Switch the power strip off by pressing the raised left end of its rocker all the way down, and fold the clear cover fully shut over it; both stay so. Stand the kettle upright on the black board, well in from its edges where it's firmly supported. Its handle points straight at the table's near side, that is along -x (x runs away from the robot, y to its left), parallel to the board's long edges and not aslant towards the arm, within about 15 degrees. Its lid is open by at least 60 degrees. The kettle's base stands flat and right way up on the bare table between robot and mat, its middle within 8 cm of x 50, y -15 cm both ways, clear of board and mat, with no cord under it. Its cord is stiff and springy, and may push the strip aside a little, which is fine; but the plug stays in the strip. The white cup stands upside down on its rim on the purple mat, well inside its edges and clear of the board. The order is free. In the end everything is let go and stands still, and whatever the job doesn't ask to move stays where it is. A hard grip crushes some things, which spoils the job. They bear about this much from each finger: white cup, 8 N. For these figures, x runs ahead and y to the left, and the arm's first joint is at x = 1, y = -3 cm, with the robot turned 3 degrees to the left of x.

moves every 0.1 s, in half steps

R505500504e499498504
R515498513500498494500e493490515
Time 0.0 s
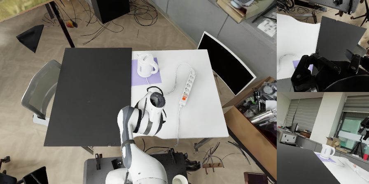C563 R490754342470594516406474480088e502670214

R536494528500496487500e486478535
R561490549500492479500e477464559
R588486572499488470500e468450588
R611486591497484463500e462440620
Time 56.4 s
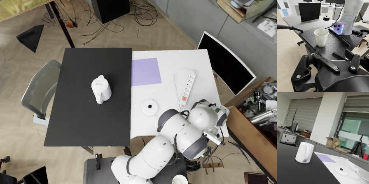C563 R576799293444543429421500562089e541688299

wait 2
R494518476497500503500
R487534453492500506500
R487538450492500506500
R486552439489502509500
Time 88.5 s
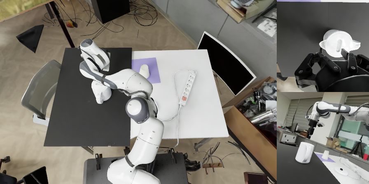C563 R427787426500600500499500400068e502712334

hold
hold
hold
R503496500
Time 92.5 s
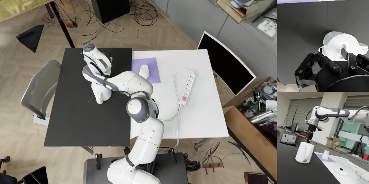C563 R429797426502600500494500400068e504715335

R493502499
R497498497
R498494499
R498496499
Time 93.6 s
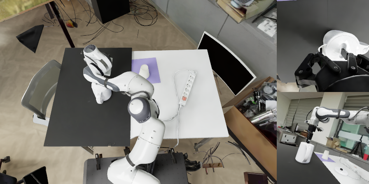C563 R428798425500600500494500400068e505716335

R502516501
R502516501
R502518501
R500520503
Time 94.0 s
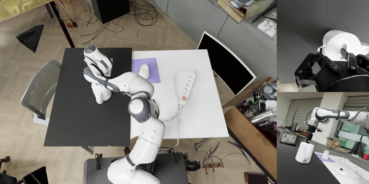C563 R428799425500600500494500400068e505717335

R502520504
R502522501
R503522500
R503522500
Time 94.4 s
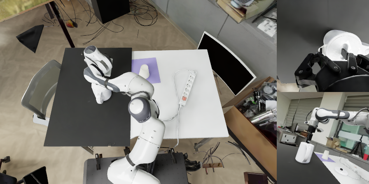C563 R428800426500600501494501400068e505717335

R501522498
R500500500
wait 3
R500508506
R501514508
R501516508
R501514508496500499494
R501514508494500500494
R500514506493500499500
R500516500490498499500
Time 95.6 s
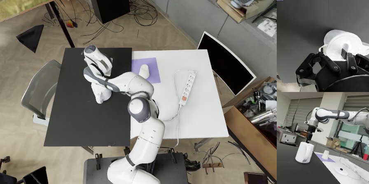C563 R428799427499600501493501400062e505717335

R501514498487498500494
R501514496484498500494
R501514493483498499500
R502518488482498500500
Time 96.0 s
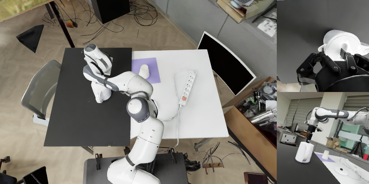C563 R428798427499600498493498400056e503717335

R501518490482498500495
R501518490482498500495
R502518488482496500500
R500520487480496502500
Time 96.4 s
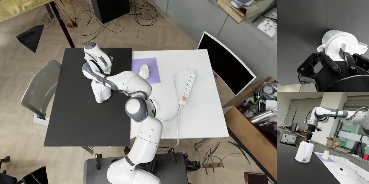C563 R428797426500600494492494400052e501718336

R500520487480496502494
R499518489482498500494
R500520487483498501500
R500522487486496501500
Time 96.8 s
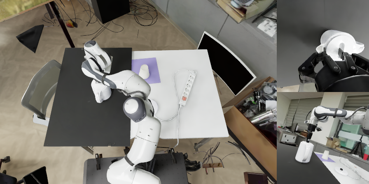C563 R427797426499600490492490401046e499719336

R502524488486496501492
R502524488489496501492
R500500500500500500500
R500500500500500500504
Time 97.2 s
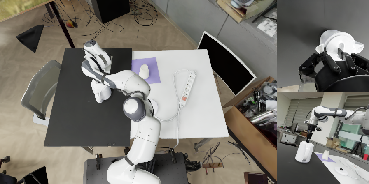C563 R427797425499599490492490401043e499719336

hold
hold
R500506503497500500500
R500512503496498499500
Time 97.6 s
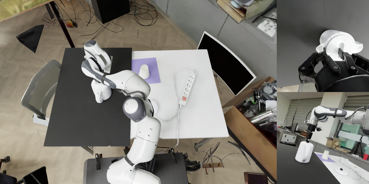C563 R427797425499599490492490401046e499719336

R499518504494498500500
R500522506492498501500
R500524506492496501500
R502524501490496499500
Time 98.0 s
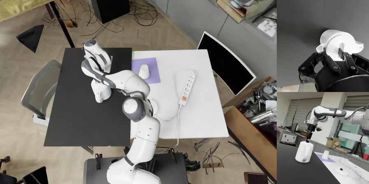C563 R427797426499599490492490401046e498719337

R501524498490496499500
R503524497490496499492
R502524494490496499492
R504524493492496501494
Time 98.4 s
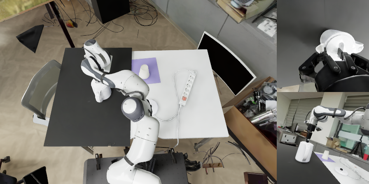C563 R427796426499599489492489401042e497720337

R504524493492496501500
R504524493492496501500
R504524493492496501500
R504524493492496501490
R504524493492496501490
R504524493492496501490
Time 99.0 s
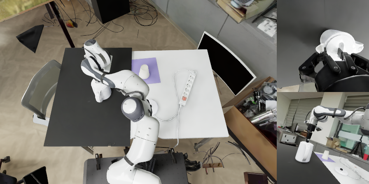C563 R427796427499599489492489401042e497720337

R504524493492496501490
R504520493500496500490
R502514494506496500490
R502504494517496499490
R501494496528498498490
R502484494534498497490
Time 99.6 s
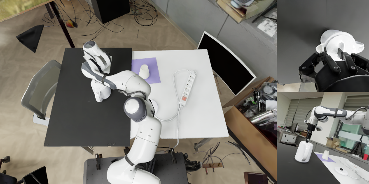C563 R426796427499600496493496400042e501718336

R505474491538498495490
R506474487539498494490
R509472484541498495490
R508472481541500495490
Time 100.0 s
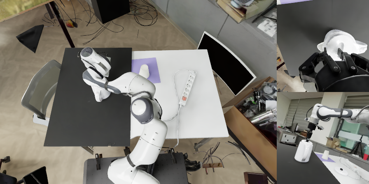C563 R426793427500599515493515401042e509711332

R510474479541500495490
R509474476539500494490
R509474476538500495490
R511476475538500495490
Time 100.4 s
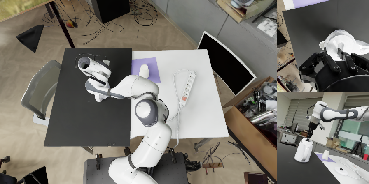C563 R426789426501594534494534406042e515705328

R509476474538500495490
R510476472538500495490
R509478471538500495490
R509478471536502494490
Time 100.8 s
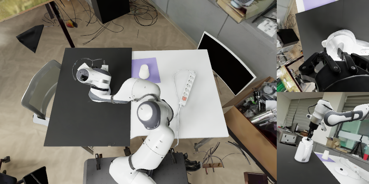C563 R425786424502586551494551414042e518699324

R509478471536502494490
R509480471538502495490
R510480472538502495490
R512482471538502495490
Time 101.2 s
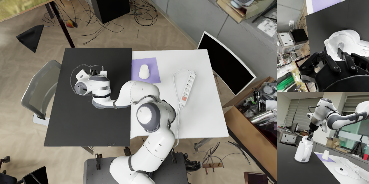C563 R425783421503575566495566425042e518693320

R512482471538502495490
R512484471538502495490
R512484471538502495490
R512486471538502495490
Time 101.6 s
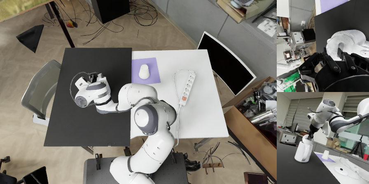C563 R425781418503562579497579438042e516688317

R512488471538504495490
R511492478527504496490
R511492481527504496490
R511494481527506496490
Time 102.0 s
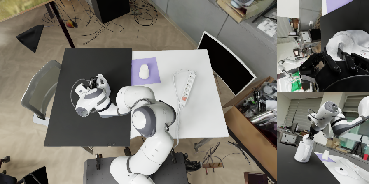C563 R425779414503550586497586450042e514685315

R510494485527506496490
R508494481528504495490
R508496481528504495490
R508496481527504496490
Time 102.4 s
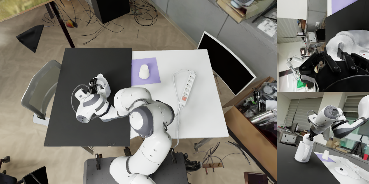C563 R425778412504539592497592461042e512684314

R509498486518504497490
R509500492511504496490
R510500495507502498490
R510500498505502497490
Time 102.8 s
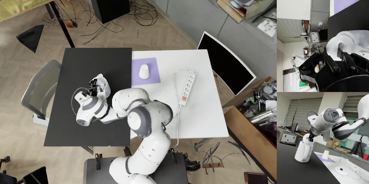C563 R425778411504535594497594465042e510683314

R510500498505502497490
R507500498
R507500498
R507502498
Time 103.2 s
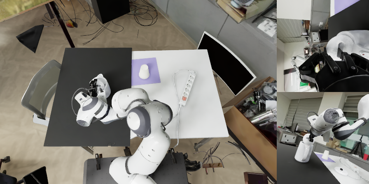C563 R425778411504534594497594466042e510683314

R508502499
R508502499
R508502499501502498514
R508502499501502498508
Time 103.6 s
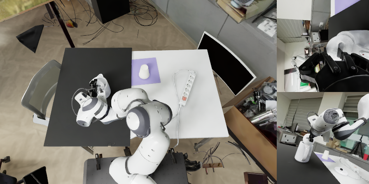C563 R425778411505533594497594467047e509682314

R508502499500502497508
R503496503
hold
hold
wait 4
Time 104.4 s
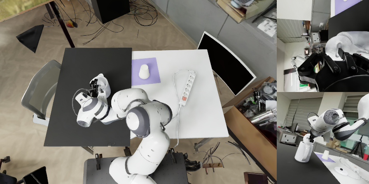C563 R426779411505533594498594467050e509682314

hold
R498494493
R497492485
R496486468
